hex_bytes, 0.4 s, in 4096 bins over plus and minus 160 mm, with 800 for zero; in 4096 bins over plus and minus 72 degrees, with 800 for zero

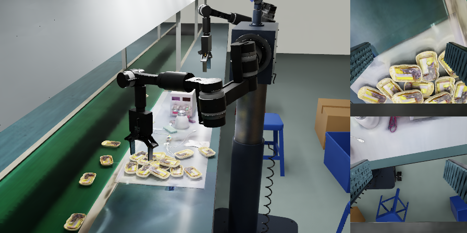R 189 539 2278, 3 100 -3, 31 2 95, 84. L -141 718 1467, -1 100 -1, -81 0 59, 84. Base. Camera 851, 0 34 94, 100 0 0

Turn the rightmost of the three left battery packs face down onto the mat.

8008008008008008000008008008008008008000008AD74E7CB
